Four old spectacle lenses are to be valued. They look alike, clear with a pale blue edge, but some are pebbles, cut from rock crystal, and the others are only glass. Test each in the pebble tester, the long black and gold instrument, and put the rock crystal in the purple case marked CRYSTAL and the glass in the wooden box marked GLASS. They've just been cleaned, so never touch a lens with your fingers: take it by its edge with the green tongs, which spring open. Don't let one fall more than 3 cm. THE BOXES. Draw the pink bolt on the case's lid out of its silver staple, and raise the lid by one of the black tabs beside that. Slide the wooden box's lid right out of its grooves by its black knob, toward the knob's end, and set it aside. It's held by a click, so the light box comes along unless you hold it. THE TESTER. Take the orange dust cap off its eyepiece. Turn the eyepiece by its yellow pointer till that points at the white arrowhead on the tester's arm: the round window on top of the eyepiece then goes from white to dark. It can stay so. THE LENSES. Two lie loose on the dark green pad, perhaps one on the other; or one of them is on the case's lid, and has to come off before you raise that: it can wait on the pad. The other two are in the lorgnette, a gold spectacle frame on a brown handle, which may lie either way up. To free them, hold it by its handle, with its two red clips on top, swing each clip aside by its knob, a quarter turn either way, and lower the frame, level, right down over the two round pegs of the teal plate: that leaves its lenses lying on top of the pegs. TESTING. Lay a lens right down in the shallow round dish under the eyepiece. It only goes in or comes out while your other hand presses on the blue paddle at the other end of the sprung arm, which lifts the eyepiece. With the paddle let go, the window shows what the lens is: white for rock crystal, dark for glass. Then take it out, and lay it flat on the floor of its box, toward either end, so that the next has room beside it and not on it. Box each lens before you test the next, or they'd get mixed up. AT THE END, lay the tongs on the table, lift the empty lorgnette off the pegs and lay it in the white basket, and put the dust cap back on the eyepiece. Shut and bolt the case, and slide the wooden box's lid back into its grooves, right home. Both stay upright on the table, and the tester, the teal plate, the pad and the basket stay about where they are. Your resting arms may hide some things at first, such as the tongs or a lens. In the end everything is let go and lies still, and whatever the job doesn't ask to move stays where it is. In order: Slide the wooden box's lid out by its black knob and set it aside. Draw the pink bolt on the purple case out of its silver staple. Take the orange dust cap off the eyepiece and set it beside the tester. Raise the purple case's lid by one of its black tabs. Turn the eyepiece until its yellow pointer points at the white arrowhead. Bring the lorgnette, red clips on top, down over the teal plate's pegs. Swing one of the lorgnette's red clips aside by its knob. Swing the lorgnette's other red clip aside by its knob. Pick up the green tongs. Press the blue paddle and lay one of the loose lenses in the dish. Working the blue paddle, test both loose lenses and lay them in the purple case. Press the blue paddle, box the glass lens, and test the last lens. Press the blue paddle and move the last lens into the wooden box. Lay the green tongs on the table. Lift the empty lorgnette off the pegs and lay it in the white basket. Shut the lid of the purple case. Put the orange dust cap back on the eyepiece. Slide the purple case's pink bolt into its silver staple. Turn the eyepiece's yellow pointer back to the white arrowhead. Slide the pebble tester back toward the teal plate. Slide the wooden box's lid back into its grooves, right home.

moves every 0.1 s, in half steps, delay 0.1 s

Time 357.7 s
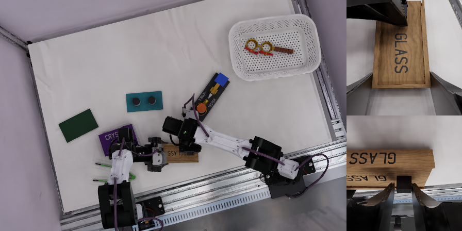C586 R519823237502598480600498504020 L498824236590543503503500400076

R494494506501504525490
R492492506502504521521 L502500501500498500514
R491492501500502515521 L500500500500500500511
R493490502499502510518 L500500500500500500510
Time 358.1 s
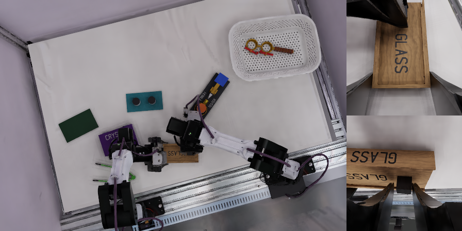C586 R518825237494598481600507503038 L498824236590543503504499400085

R497484503500500508500
R499486502498500506500
R499486502498500506500
R499486502
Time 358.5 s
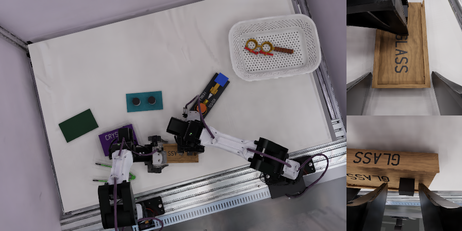C586 R518825237493598480600508503039 L498824236590543503504499400086

R501486504
R501488504
R498476506503500505500 L498486508510500501500
R497466503504500507500 L495472515520500504500
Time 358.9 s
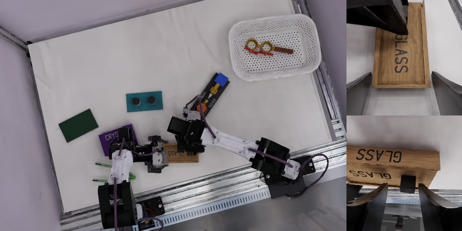C586 R518823237491598480599510502039 L498824236590543503504499400086

R495462503503500509500 L494462519524500505500
R495462503503500509500 L494458521528500504500
R500462500503500509500 L495462511525500506500
R505462497504500507500 L498466501522498505500
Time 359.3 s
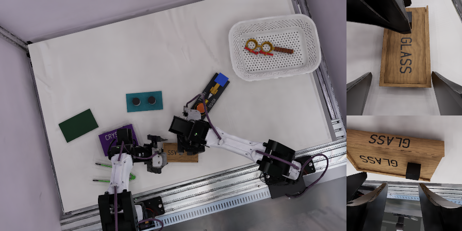C586 R516817238485597482599516502039 L498820238590544507504509400086

R509462497504500507500 L498466493524498505500
R507464496504500507500 L498466485524498505500
R507480498 L499474489520498504500
R505496497 L499480491515498505500
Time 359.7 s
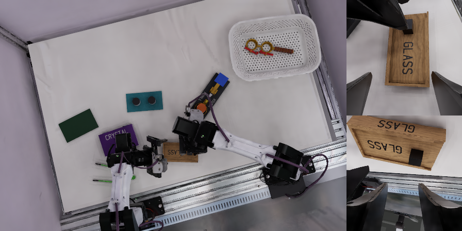C586 R517810238478596485597523503039 L498813237589544514504523403086

R504508499 L497492495510498503500
R505512497
R504512499
R504510499 L498504501
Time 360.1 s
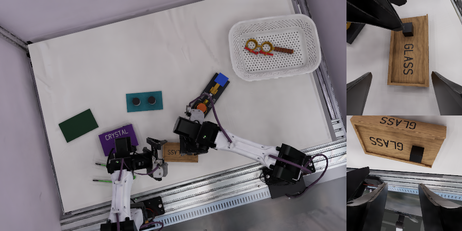C586 R517809237478596485597523503039 L498812236588544516504526404086

R502510499 L498504501
R502508499
R502508499
R502508499
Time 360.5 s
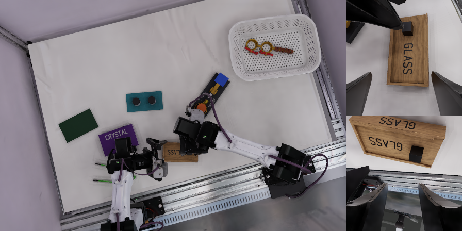C586 R517809237478596485597523503039 L498812236588544516504527404086

R502508499
R502508499
R502508501
R500508500
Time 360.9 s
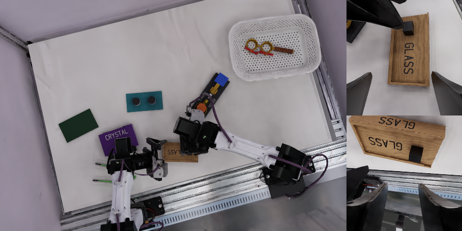C586 R517809237478596485597523503039 L498812236588545516504527404086

R500508500
R500506500
hold
hold
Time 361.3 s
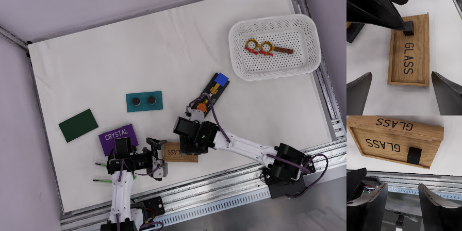C586 R518811237480597484598521503039 L498812236588545516504527404086

hold
hold
hold
hold
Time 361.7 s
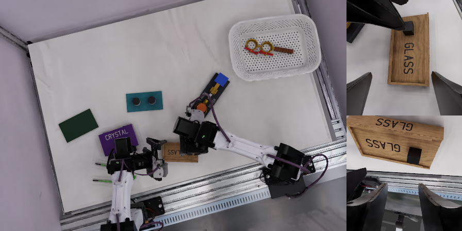C586 R518811237480597484598521503039 L498812236588545516504527404086

hold
hold
hold
hold
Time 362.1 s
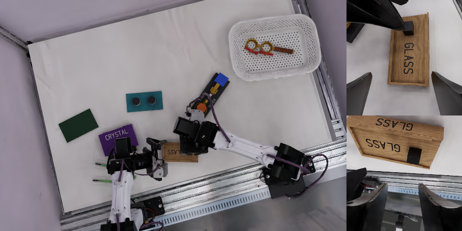C586 R518811237480597484598521503039 L498812236588545516504527404086

hold
hold
hold
hold
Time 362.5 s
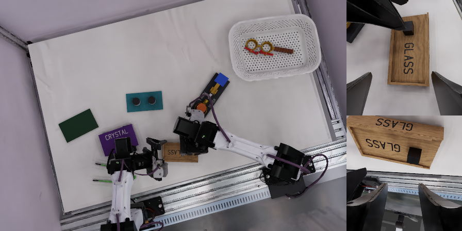C586 R518811237480597484598521503039 L498812236588545516504527404086

done
